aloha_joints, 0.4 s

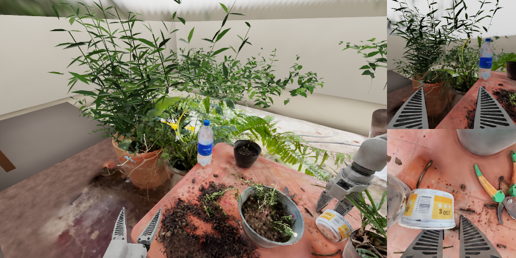R joints 52 -66 -150 -59 9 43 48, 401 -516 40, -9 13 -99, 89 45 -2, 35. L joints 112 1 3 -121 3 -23 3, 358 209 136, 99 0 -14, 0 -100 0, 119. Base. Camera 50 24 685, 84 0 -54, 0 -100 0
[1.960, 0.011, 0.057, -2.106, 0.044, -0.409, 0.058, 0.99, 0.906, -1.154, -2.616, -1.028, 0.152, 0.754, 0.834, 0.29, 0.000, 0.000, 0.000]

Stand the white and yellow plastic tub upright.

[1.960, 0.011, 0.057, -2.106, 0.044, -0.409, 0.058, 0.99, 0.912, -1.157, -2.617, -1.029, 0.146, 0.751, 0.830, 0.21, 0.000, 0.000, 0.000]
